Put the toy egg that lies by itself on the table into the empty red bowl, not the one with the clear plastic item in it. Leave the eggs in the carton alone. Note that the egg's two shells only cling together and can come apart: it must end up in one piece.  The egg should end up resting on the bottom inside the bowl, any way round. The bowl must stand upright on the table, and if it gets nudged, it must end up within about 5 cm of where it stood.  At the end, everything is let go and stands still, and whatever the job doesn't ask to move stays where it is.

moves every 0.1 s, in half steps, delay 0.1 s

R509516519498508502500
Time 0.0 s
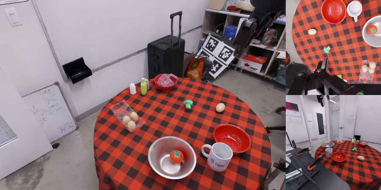C540 R563555352506596529425523438088e654482260

R517534538498514502500
R534566574497528505500
R546590605495540507500
R555608624495546509500
R558616631495548509500
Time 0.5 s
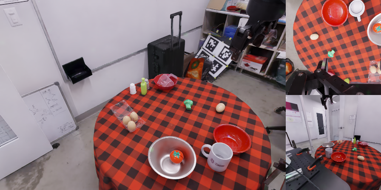C540 R568564361507597525417520448088e651481264

R556618630495550509500
R553618626495550507500
R549618625495550507500
R547618627495550507500
R546618629497550506500
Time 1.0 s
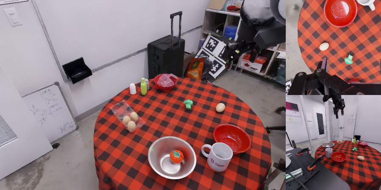C540 R580587383508598518404512476088e640479281

R544618631497550506500
R544622631495550507500
R542626630495550507500
R540630628495550507500
R537634626495550509500
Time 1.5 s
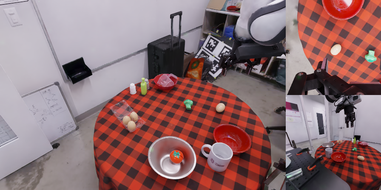C540 R591609404508599511400508506088e631484305

R533640621493550509500
R532644619493552511500
R529648613493552511500
R527654609495552511500
R521662598495552509500
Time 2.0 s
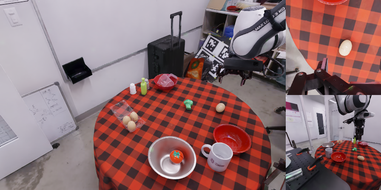C540 R599635421505600504407503537088e626498330

R518668588495550509500
R507650570495544509500
R501630554497538508500
R495580541499526506500
R492540531501516504500
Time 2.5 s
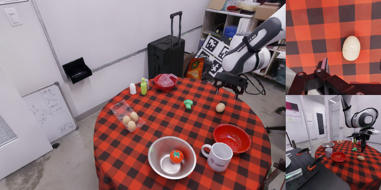C540 R604663431502600499420502560088e623517347

R491508525503510504500
R491494519503506504500
R492492513502506502500
R493494509
R495496507
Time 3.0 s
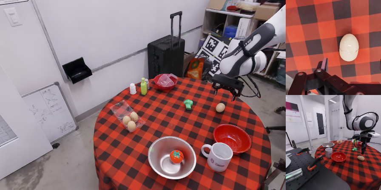C540 R603667434501600500423501563088e623522350

R496498503
hold
hold
hold
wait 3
R501532496498498500484
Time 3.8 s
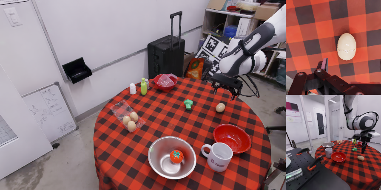C540 R603666435500600500424500564088e622522350

R501556492498498500484
R501570494500496500486
R500572500
R499562508
R498550512
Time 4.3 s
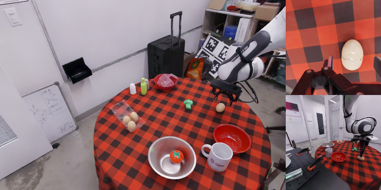C540 R603675432501600498423502564072e622527353

R498538514
R498530514
R500520512
R500516512
R499516510
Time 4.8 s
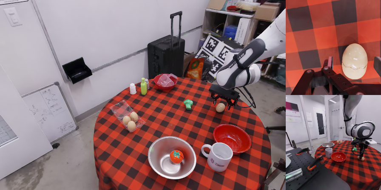C540 R603682432501600498423502564072e621532355

R499518510
R499522510
R499518510
R499514510
R499508510
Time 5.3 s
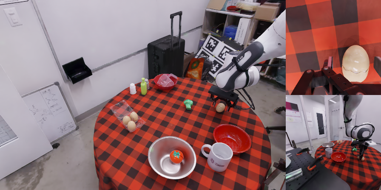C540 R603685432501600498423502564072e621535355

R499504510
R499502508
R499502508502498502460
R501502506502498502460
R501502504502498502460
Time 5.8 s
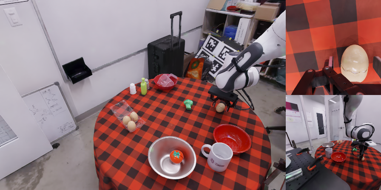C540 R603685433501600499423501564065e621535356

R502502502500498502460
R502500500500498502460
R502500498500498502460
R502500498500500500460
R500500498500500500460
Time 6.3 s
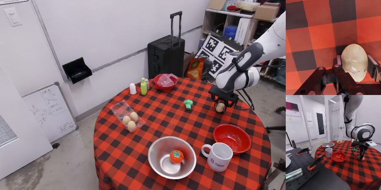C540 R603685434500600500423500563045e621535356

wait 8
R499482496
R499466496
R498432488
R499398480
R494382444
R491378406
R490398368
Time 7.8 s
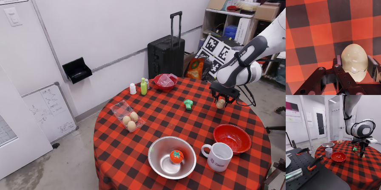C540 R601676433499600501422498563045e621528353

R489420346
R490442334
R491456332
R492464336500506498490
R492468340500506498490
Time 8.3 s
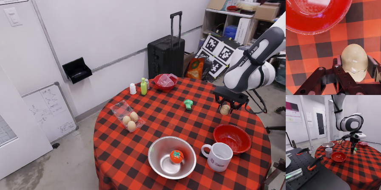C540 R597668408499600500421500561045e619512342

R493474344500506498490
R491478346500506498490
R492486370502506500490
R494492394502506500490
R497488436502506500490
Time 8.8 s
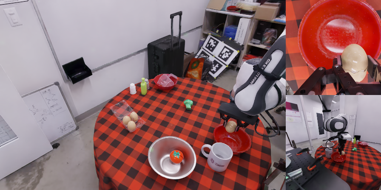C540 R594669381500600499421501561045e615505334

R502484467500506500490
R501480492502506500490
R500478500502506500490
R500478502502506500490
R502478500500506500490
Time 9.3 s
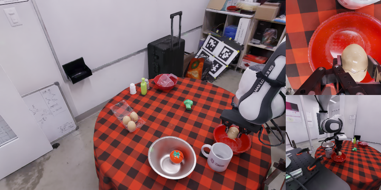C540 R594670375500600499421501562045e614504333

R502482500
R504486497
R503492495
R503498495
R503502495
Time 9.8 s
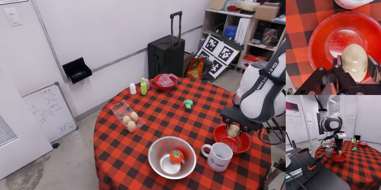C540 R594667375500600501423499564045e615502331

R502504498
hold
hold
R499502504
R499502504
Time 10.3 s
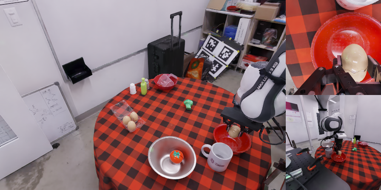C540 R594667374500600499423501564045e615502331

R499502504
R499502504
R499502504
R499502504
hold
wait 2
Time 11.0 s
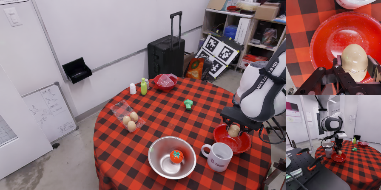C540 R594667375500600499423501563045e615502331

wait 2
R500532498
R502554498
R500570498
R498560502
R495558507
R493550509506500503490
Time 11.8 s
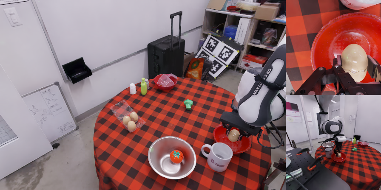C540 R595674373502600497423503563045e612507335

R491544509507500505490
R491540509505500505490
R491536507505500503490
R491526507505500505490
R491524507505500505490
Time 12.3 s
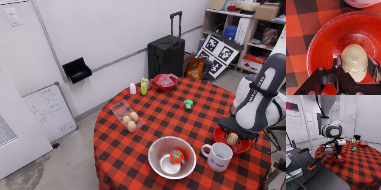C540 R595680374502600498422503563045e610513339

R491524505505500505490
R491524505505500505490
R491526505505500505490
R491520505505502505490
R491516505505502505490
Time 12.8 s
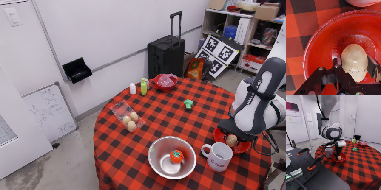C540 R595683374502600498422503563045e609515341

R491510505505502505490
R491508505505500505490
R491506505505500505490
R492506503505500505490
R494506503
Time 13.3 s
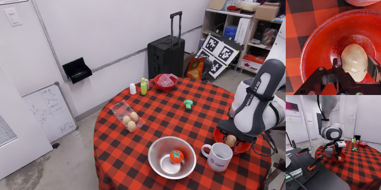C540 R594684374502600499422502563045e609517341

R498504500
hold
hold
R502500500500500500518
R502500498500498500518
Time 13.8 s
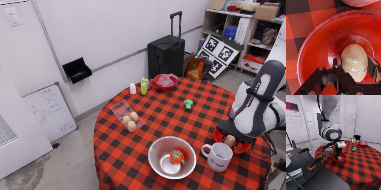C540 R594685375500600500423500564045e610518342

R502500498500498500518
R502500498500498500513
hold
hold
hold
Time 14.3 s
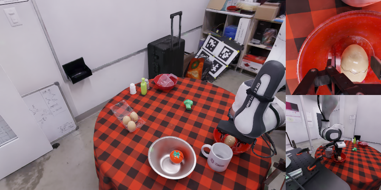C540 R594685375500600500422500563063e610518342

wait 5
R500478500
R500458500
R500418500
R500382498
R503356494498500498525
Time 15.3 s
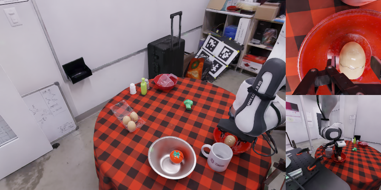C540 R594682376499600501422498563063e611514340

R504340487495500497525
R508356485495500497523
R509376481495500497514
R509418479495502497505
R509452479495502497500
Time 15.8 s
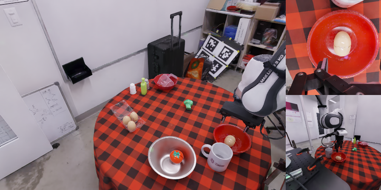C540 R593659377498600502422497563088e617498327

R509476481495502497500
R508488485493502495500
R507490489495502495500
R503488492495502497500
R499488496
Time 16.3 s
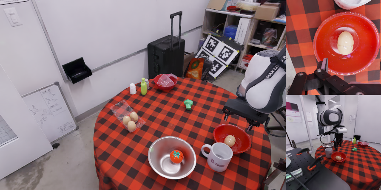C540 R594656375499600501422499563088e619494323

R498488498
R500492500
hold
hold
hold
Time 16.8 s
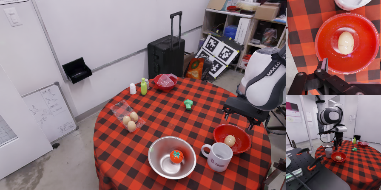C540 R594655375500600500423500563088e619493321

hold
hold
hold
hold
hold
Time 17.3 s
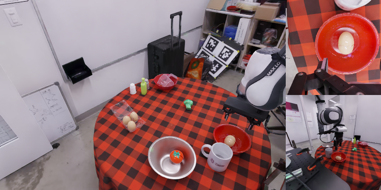C540 R594655375500600500423500564088e619493321

hold
hold
hold
hold
hold
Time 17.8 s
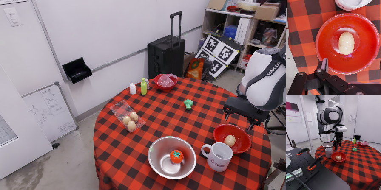C540 R594655374500600500423500564088e619493321

hold
hold
hold
hold
hold
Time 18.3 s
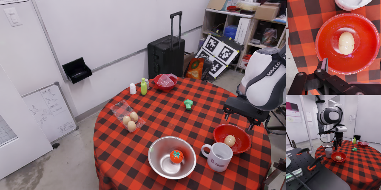C540 R594655374500600500423500564088e619493321

done
